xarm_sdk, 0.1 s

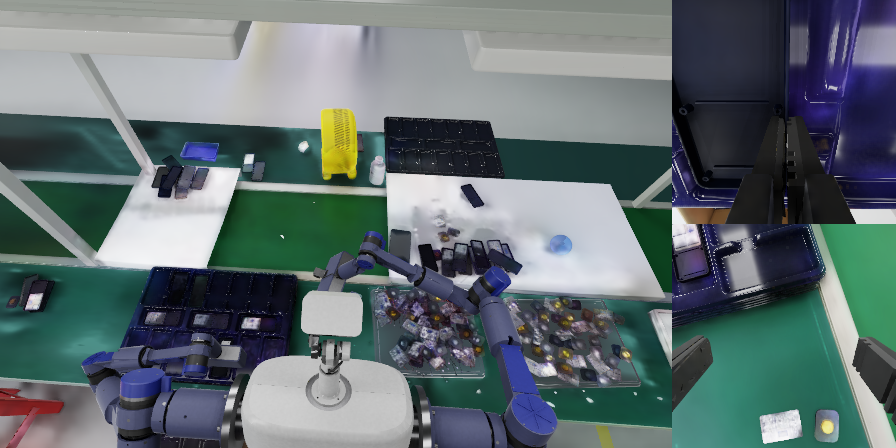R 436 63 181, 14 49 -86, 96 -28 0, 73. L 186 350 52, 1 -1 -100, 1 -100 1, 1. Camera -83 -14 1308, 56 3 -83, 6 -100 1
right.set_servo_cartesian([436.1, 63.3, 181.4, 179.9, -30.5, 73.9])
right.set_gripper_position(761)
left.set_servo_cartesian([186.1, 349.8, 51.8, 179.7, -0.4, 0.5])
left.set_gripper_position(12)

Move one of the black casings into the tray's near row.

right.set_servo_cartesian([434.9, 64.3, 179.6, 180.2, -30.6, 73.6])
right.set_gripper_position(766)
left.set_servo_cartesian([186.6, 350.2, 48.8, 179.9, -0.3, 0.7])
left.set_gripper_position(0)
